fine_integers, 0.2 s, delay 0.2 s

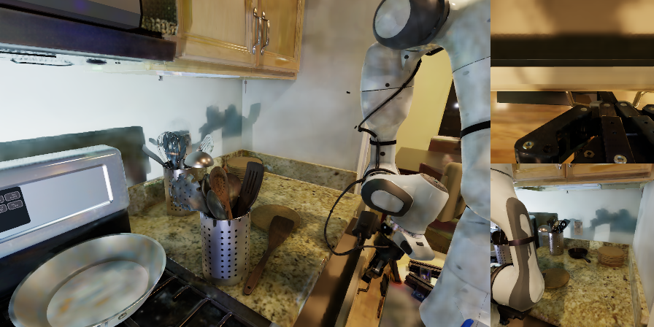R 193 -121 -93, 27 5 -96, 7 -100 -3, 0. Camera 120 567 452, 59 -74 -31, -78 -63 2
19326,-12107,-9265,-30689,-1061,-4304,0

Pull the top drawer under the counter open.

18409,-12125,-9095,-30738,-1047,-3929,31
